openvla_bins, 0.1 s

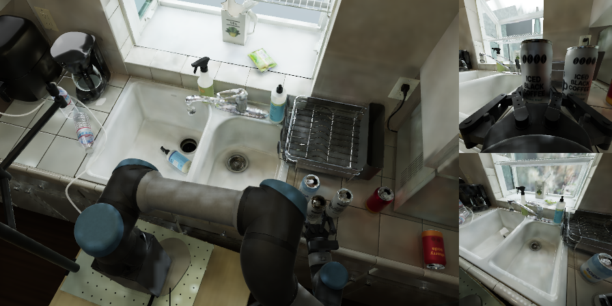R 300 207 1202, -2 -86 51, 100 -2 0, 53. Camera 1210, 0 -50 -86

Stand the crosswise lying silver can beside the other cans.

128 128 128 128 128 128 255
